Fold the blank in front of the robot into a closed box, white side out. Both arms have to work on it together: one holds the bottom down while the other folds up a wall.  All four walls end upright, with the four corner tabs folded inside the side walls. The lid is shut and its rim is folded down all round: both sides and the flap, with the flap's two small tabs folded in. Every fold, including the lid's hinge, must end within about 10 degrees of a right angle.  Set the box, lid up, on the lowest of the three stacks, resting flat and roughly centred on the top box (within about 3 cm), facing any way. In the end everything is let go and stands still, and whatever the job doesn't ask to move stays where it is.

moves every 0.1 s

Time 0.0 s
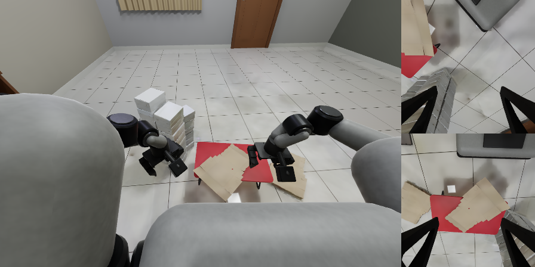C546 R557618315497600499400497496089e619561258 L467620315499600499429499429089e411530255

B505498498
L500502499 B509497494
R498500499 L500502499 B514495491
L500502499 B517494490
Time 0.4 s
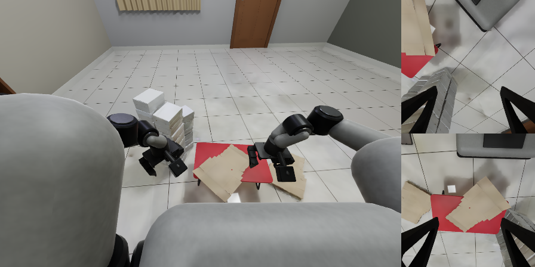C545 R558613320497600499400497497089e621556263 L469615320499600499429499430089e412526260

B518493489
B518493489
B517493489
B517493490
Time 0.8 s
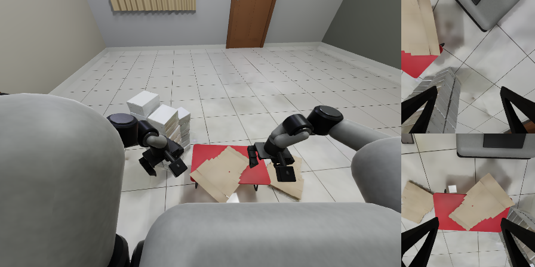C545 R557614319497600499400497497089e619556262 L467615319499600499429499430089e410526259

B517493490
B518493489
B518493489
B518493489
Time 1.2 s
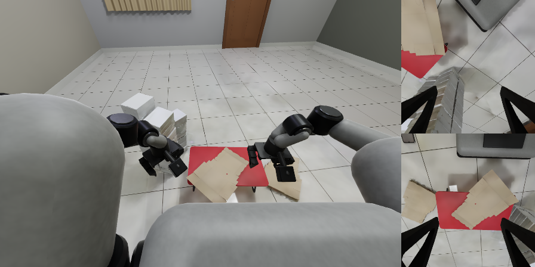C545 R556611326497600499400497497089e618554268 L466613326499600499429499430089e409524266

B518493490
B518493490
B518493489
B518493489
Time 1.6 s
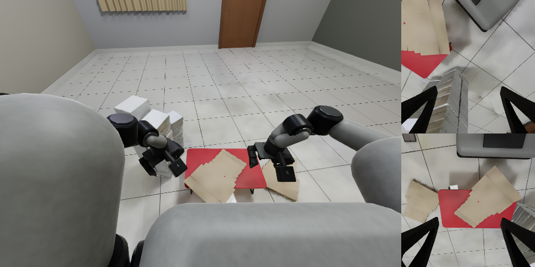C546 R558615322497600499400497497089e621557264 L469616322499600499429499430089e412527262

B518493489
B517493489
B517493490
B517493490
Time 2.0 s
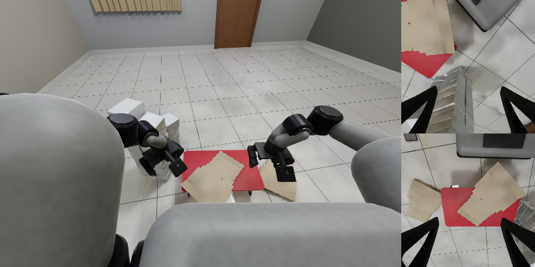C546 R561615317497600498400497497089e623557260 L471616317499600499429499430089e414527258

B518493490
B518493489
B518493489
B518493489
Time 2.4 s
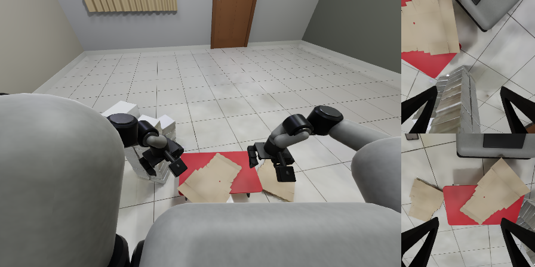C546 R559614321497600498400497497089e621557264 L469616321499600499429499430089e412527261

B518493489
B518493489
B518493490
B518493490
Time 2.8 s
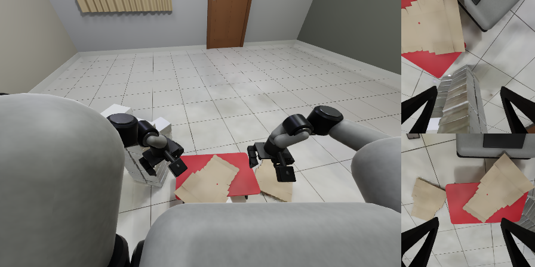C546 R559615320497600499400497497089e621558262 L469617320499600499429499430089e412528260

B518494490
B518494489
B518494489
B518493489
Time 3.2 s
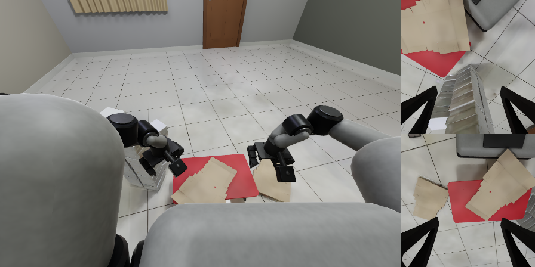C545 R559616319497600499400497499089e620558261 L469617321499600499428499431089e411528262

B518493489
B513494492
B508496496
hold
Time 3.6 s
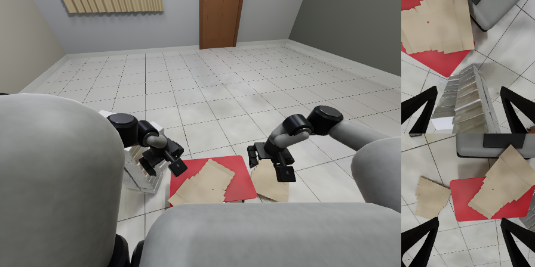C545 R563612321497600499400497498089e624555263 L473613322499600499428499430089e416524262

hold
hold
hold
R497504498500502501460 L500506499501501498460
R495508496501503502460 L501512498502502497460
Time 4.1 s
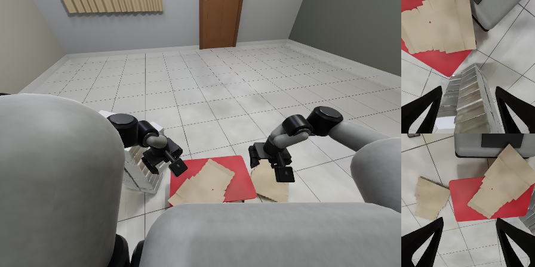C545 R561613321496600499400496499066e624555263 L474614322500600501427501431065e415525262

R494512494501503503469e503492496 L501516496502502496470
R495513494500503502490e504488497 L499518494501502497491
R497511494500503501500 L498518495501502497500
R495508497502504502500 L500518495501502496500e503498501
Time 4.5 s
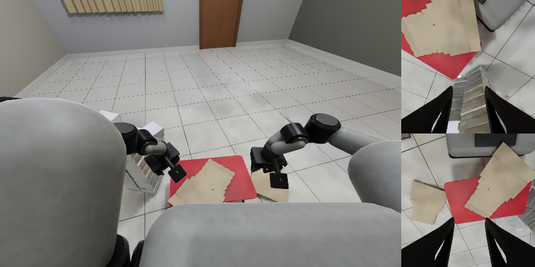C545 R558617319491600501400491504044e625553261 L474620321505600504426507433045e415526262

R495510494501504503500 L499518494502502496500e503498502
R496513493500504502500 L501512502504503497500
R496512494501503502500 L505509504505504496500
R494511494501503502500 L504514498502503496500
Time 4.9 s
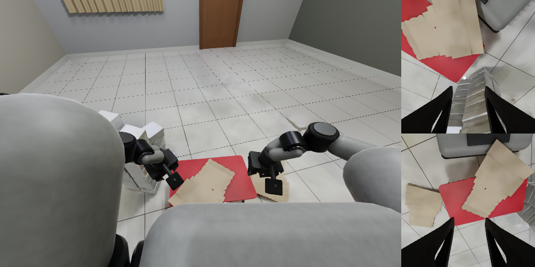C545 R555622316487599502401486510044e626552259 L473626320510599508424513437045e416526262

R495511493500503502500 L501517496501502496500
R498506500503503501500 L503517496502503495500
R497507500503504501500 L504517495502503495500
R497509496501504501500 L503518494501502496500
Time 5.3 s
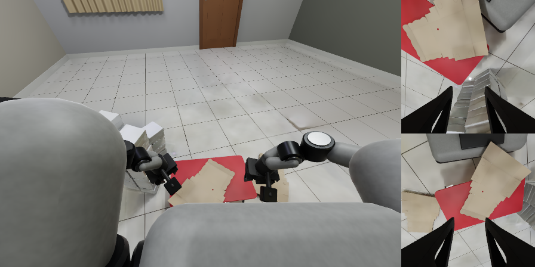C545 R553626314483599504403483515044e626546260 L473631320515598512423519440045e415529262

R497508499502504502500 L503518494501502496500
R495509497501503502500 L504517494502503496500
R496510496501503502500 L504517494502503495500e502507504
R495510496501504502500 L504517494501503495500e502507505
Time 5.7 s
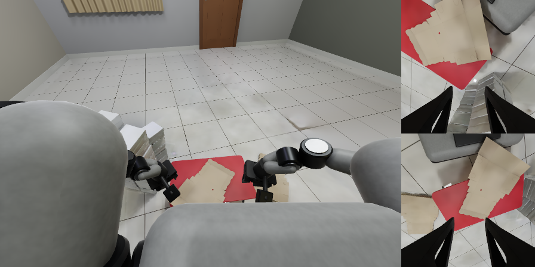C545 R551629313481598507404480519044e626546260 L474639318521597513422525442045e416532263

R494511493500503503500 L503515498502503496500
R494510495501503502500 L504513501503503496500
R494511495501504502500 L504516496502503496500
R493512493500504503500 L503517495502503496500
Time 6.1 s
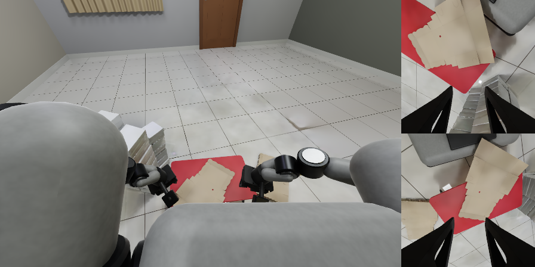C545 R549633311478597509406476524044e626547259 L474644317526595516421530447045e416536264

R493511495501503503500 L504516497502503495500
R492512492500503503500e498501501 L504516497502502495500
R492511493500503503500e497500502 L503515498502502496500
R496509501502504502500 L503515497502503496500
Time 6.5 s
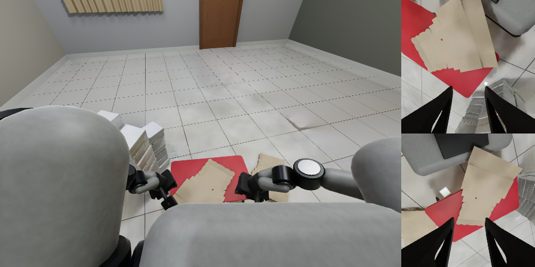C545 R545637307473596510408471528044e625549259 L475650316531593518421536450045e416540265

R497509504503504502500 L503516498502503496500
R494512494501504503500 L504516497502502496500
R494514491500504503500 L505515497502502495500
R494514491500503502500e497502503 L504515497503503495500
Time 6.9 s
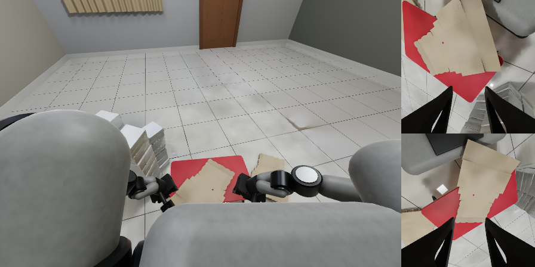C545 R543640307471594515411467532044e625551258 L475655315536591520421541454045e417544266

R493513493500503502500e496501505 L502516497503503496500
R496509501502503502500 L504516496502502496500
R496507506504504502500 L505516497502502495500
R495512495501504502500 L505515498502503495500
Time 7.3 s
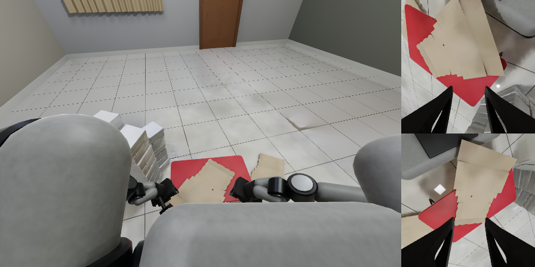C545 R540644306468593519414463536044e623553258 L476662315542588522422548459045e418550266

R494515490499504503500 L504515497502503496500
R494514491500503503500e496506503 L504515497502502496500
R494514493500503502500e496505504 L504516497502502495500
R495511497501503502500 L504516496502503495500
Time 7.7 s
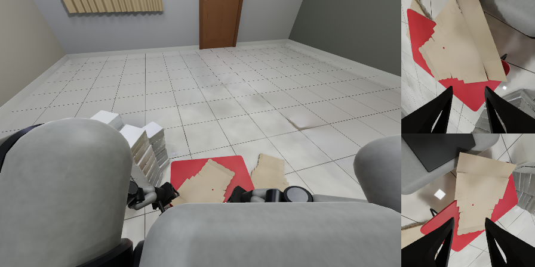C545 R537649301464591519418460541044e622556258 L476667314547585524423553463045e419555267

R495508504503504502500 L504516496502503496500
R495512496501504502500 L505515497502502496500
R493515490500503503500 L504515497502502495500
R493514490500503503500e495509502 L504515496502503495500
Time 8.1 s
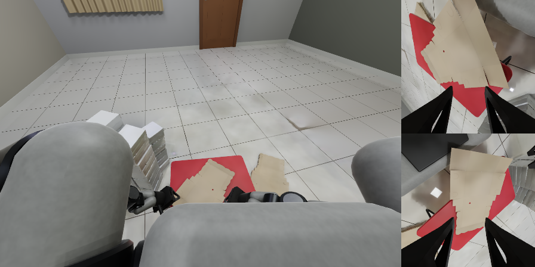C545 R534653301462589524422455544044e621560257 L476673313552582525425558468045e421561267

R494513492500503502500e495508503 L504516496502503496500
R494511496501503502500 L506515497502502495500
R494510501502504503500 L506515497502502495500
R494513494501504503500 L504516496502502495500
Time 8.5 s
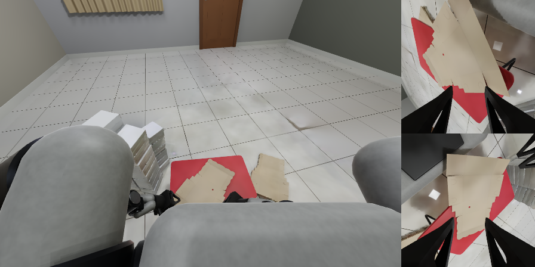C545 R532656299459588526426452547044e619563257 L476678312557578526427562472045e424567267

R494514492500503502500 L504516496502502495500e507522493
R494512493501503502500 L505515496502502496500e508522492
R493513494501504503500 L506510494500501497500
R493514493501504503500 L505505494
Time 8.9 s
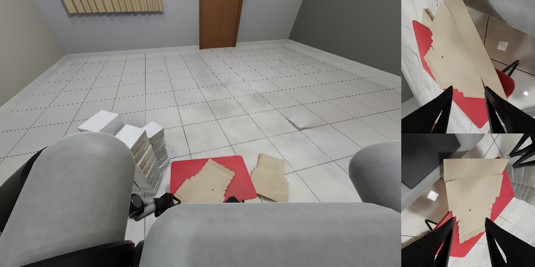C545 R529661297457585530431448550044e617569255 L477683312560575527429566476045e426573265

R493515492500504503500 L503501497
R493514494501504503500 L502500499
R493514494501504502500 Le499505493
R493514493501504502500 Le499506491
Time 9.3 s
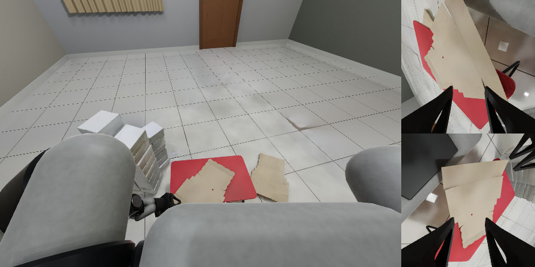C545 R526665294456583534437444554044e615574252 L478683313561574527430567476045e426574264

R492514494501504503500 L502501497
R496510497 L497503495
R497510497501502502500 L497501499
R497512498501503502500 L497501500
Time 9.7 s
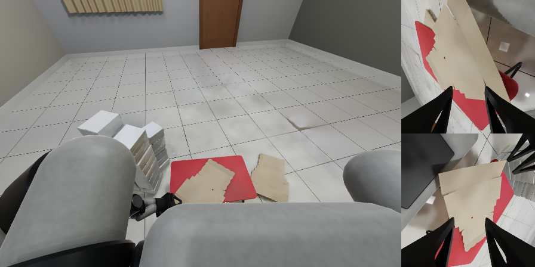C545 R524669293454581537441441555044e612578250 L478683312562574527430567476045e426575263

R496517495500504502500
R494516494500504503500 Le499505492
R495516496501504503500 L499500502e499505491
R495516495501505503500
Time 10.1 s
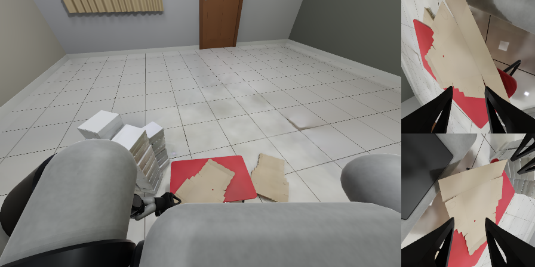C545 R522674292453578541447438557044e609583247 L477683312561574527430567476045e426576261

R495516494500505503500 L501501497
R495517494500504503500
R497517497500503502500
R498517498
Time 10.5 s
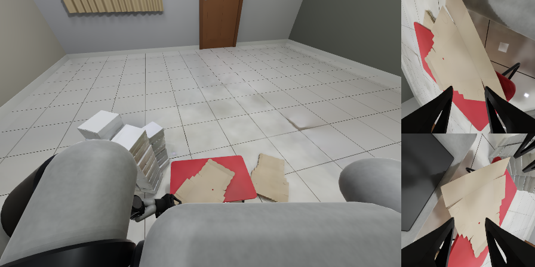C545 R520680290452576544452435559044e605588245 L478684311561574526430567476045e426576261

R497516497500502502500 Le499505492
R497517497 L499499503e499505492
R497517495499502502500
R496515496 L500502497
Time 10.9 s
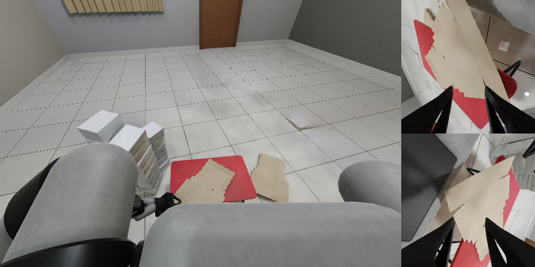C545 R520686290452575546455434560044e601591243 L477683312561574527430567476045e426577259

R497511498
R498510498
R499511498
R500512498 L500499502
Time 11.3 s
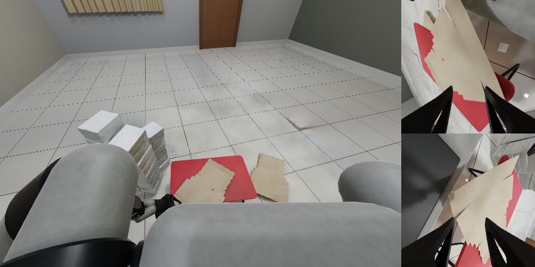C545 R519689290452574546455434560044e599593243 L478684311561575526430567475045e426577259

R499511498 L500499503e500505493
R499509498 L500499502e500505492
R499509498 L500501497
R499508498 L500502496
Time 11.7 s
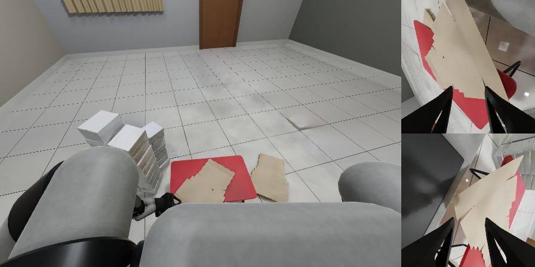C545 R519692289452575546456434561044e597595243 L477683312561574527430567476045e426578257

R499508498
R499507499
R500507499
R500507498
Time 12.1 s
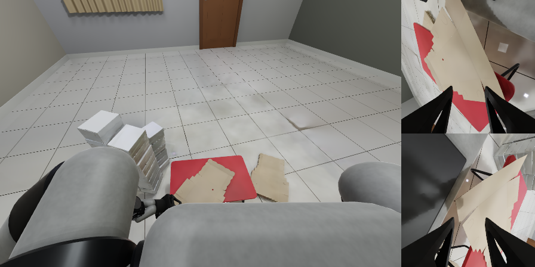C545 R519694290452575546456434561044e595596243 L478684311561575526429567475045e426579257

R500507498 L500499503e500505493
R499507498 L500499502e501505493
R499507498 L501501498
R499507499 L500501497
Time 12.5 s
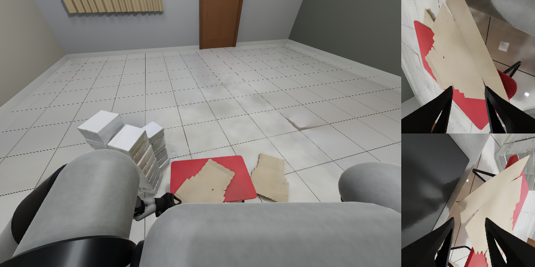C545 R519696289452575546456434561044e594597243 L478683312561574527430567476045e426579255

R500507498
R499506499
R499506498
R499504498
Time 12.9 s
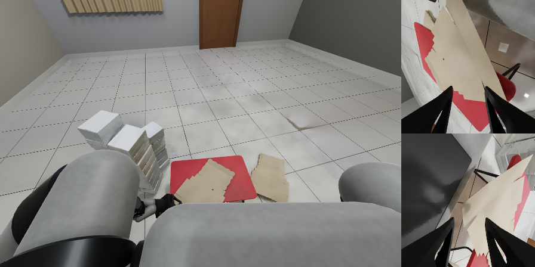C545 R518698289452575546456434561044e593597243 L478684311562574526430567476045e426580255

R500503498 Le501503495
R500502498 L499500502e501503495
R500502499
R500502499 L500501498
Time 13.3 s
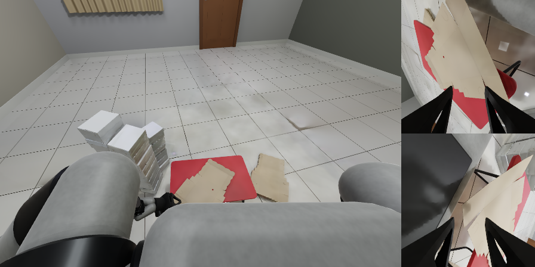C545 R518698289452575546456434561044e593597243 L477683312561574527430567476045e426580254

R500502499
R501502499
hold
hold
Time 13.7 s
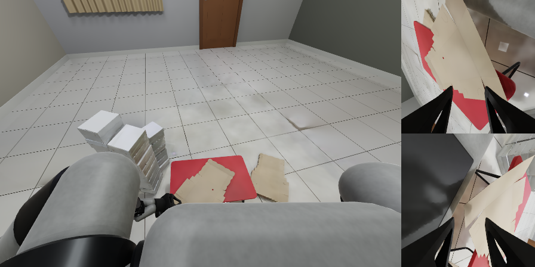C545 R518698289452575546455434561044e592598243 L477684311561574527430567476045e426580254

hold
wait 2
R497503502
R493506503500501500500
R489504506
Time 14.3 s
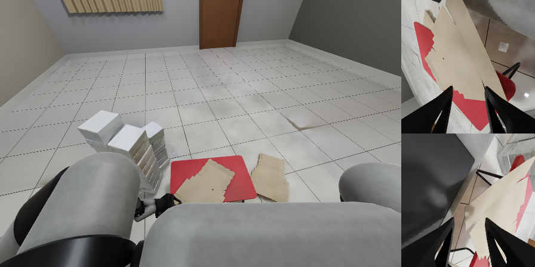C545 R517700290452575546455434561044e591599243 L478684311561574526430567476045e426580254

R485500507
R488500507
R495496507500500500495
R501491507500500500495 Le501504495
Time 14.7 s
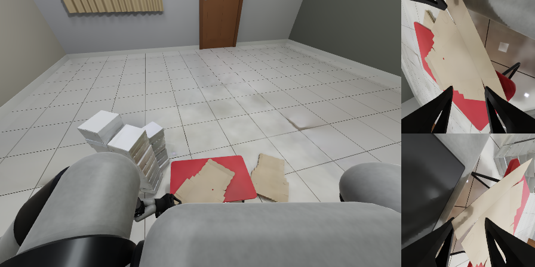C545 R513699292451574546457434561042e588600243 L478683311561574526429567476045e426580254

R502492505500500500495 Le502505494
R502490506
R502489504 L502501499
R501491504 L501500502
